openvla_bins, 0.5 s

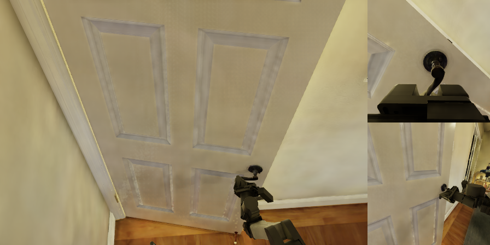R 250 256 1426, 11 -77 62, 60 55 58, 11. Camera 1370, 0 -61 -79

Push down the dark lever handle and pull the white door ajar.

112 159 93 134 118 159 0
